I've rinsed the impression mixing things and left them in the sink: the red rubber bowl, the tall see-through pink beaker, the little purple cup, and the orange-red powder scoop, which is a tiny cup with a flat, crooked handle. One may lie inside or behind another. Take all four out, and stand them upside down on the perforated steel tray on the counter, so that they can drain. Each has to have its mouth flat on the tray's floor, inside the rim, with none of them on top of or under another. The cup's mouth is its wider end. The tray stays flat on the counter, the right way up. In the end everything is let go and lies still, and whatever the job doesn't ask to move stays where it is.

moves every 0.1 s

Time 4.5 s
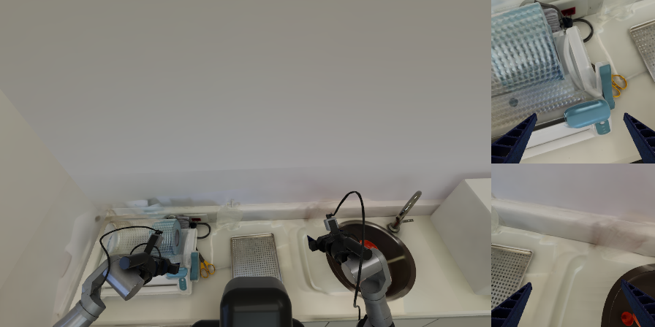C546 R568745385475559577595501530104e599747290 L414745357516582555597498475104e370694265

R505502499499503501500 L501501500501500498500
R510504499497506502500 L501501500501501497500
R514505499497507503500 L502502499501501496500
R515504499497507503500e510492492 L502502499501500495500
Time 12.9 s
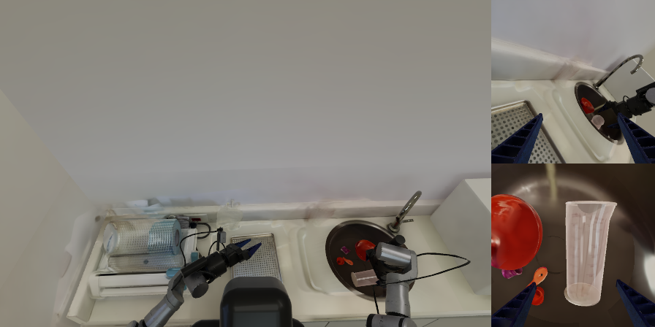C546 R637806366513597520518517403093e605736295 L502750379580508559548431445090e401757292

R502506499 L508499504
R501505499499502501500 L507499504500500499500
R501504499 L507499503501501499500
R500503500499501500500 L506500502
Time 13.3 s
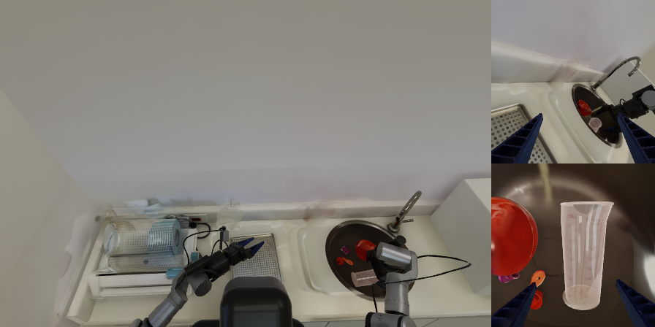C546 R637808366512598518516516403093e605736296 L505750381581506559546431444090e403758293

R500504499499501500500 L504499502500500499500
R500504499 L505499502
R501503499499502501500 L505499503
R501503500 L504499502500500499500
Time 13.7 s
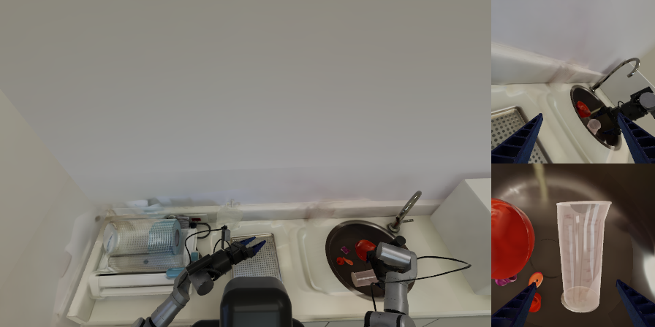C546 R637809365512598517514515402093e604736297 L507749381581505559545430444090e405759294

R500503500 L503499502
R500503499500501500500 L504499502
R501503499 L504499502
R501503499499501500500 L504499502500501499500
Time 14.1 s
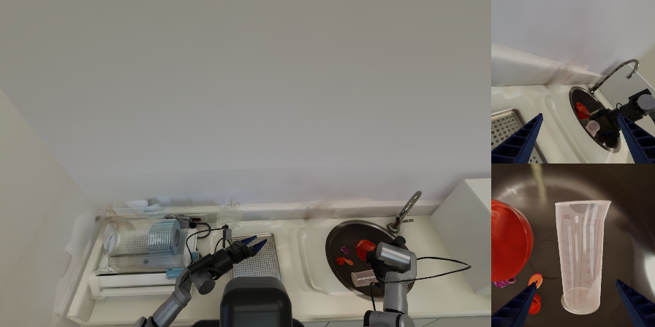C546 R638810365512598516513515402093e604736297 L508749382581504559544430444090e406759295

R501503499 L504499502
R500502500500501501500 L503500502
R500503499 L503500502501500499500
R500503500500501501500 L504499502
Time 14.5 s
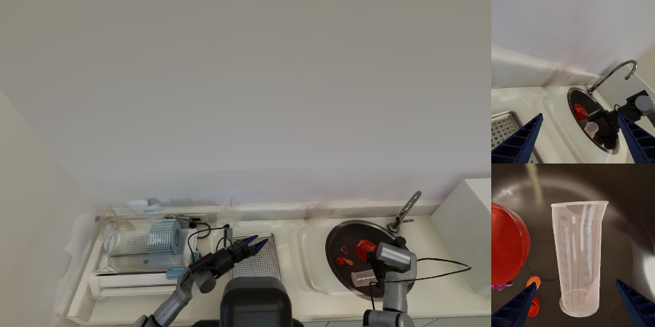C546 R638811365511598516511514402093e604736298 L510748383581503558543430443090e407759296

R500503500 L504499502
R500501501499501500500 L503499501
R499501501
hold
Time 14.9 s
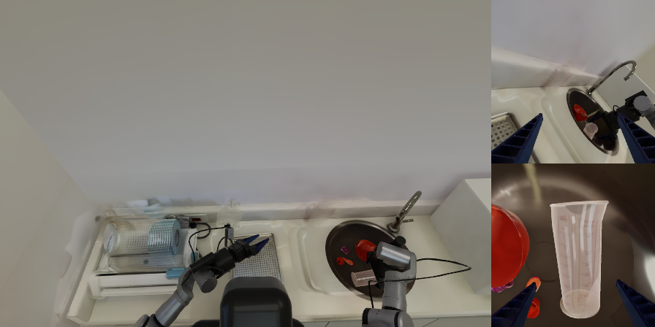C546 R638812365511598515510514402093e603736299 L510748383581503558543430443090e408760297

hold
hold
hold
R503505499501500498489
R505509499501501496489
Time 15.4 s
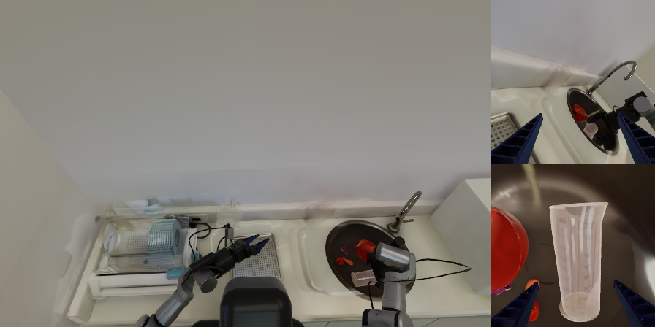C546 R639813365513598515510514401086e603737298 L510748383581503558543430443090e408760297

R506515499501501495495
R506518501501500494500
R502524501500500495500
R500528503501500495500
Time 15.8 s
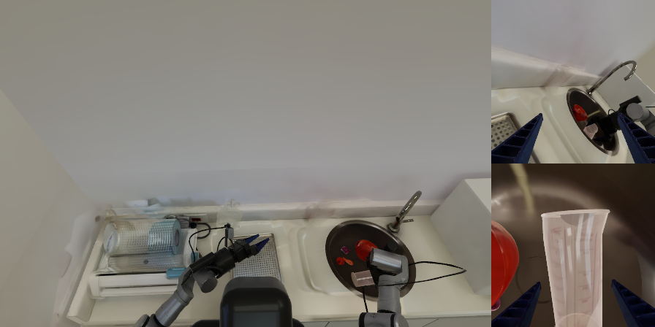C546 R641822365521596516511514402083e601740298 L511748383581503558543430443090e408760297

R499523503
R499516502
R500506502500500500460
R499501501500500500460
